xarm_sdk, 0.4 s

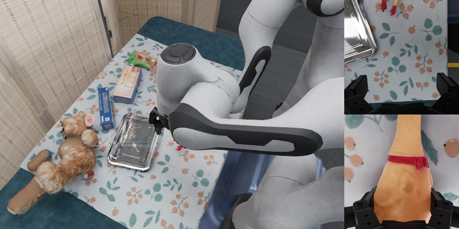R 355 8 38, 0 0 -100, -96 26 0, 58. L 333 246 312, 1 1 -100, -100 1 -1, 85. Camera 154 593 981, 27 -51 -81, -88 -48 1
right.set_servo_cartesian([354.9, 7.9, 38.0, 179.8, 0.2, -105.3])
right.set_gripper_position(585)
left.set_servo_cartesian([333.4, 246.4, 311.6, -179.2, 0.6, -90.4])
left.set_gripper_position(850)

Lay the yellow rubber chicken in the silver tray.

right.set_servo_cartesian([363.9, 14.2, 98.9, 180.2, -0.1, -103.6])
right.set_gripper_position(184)
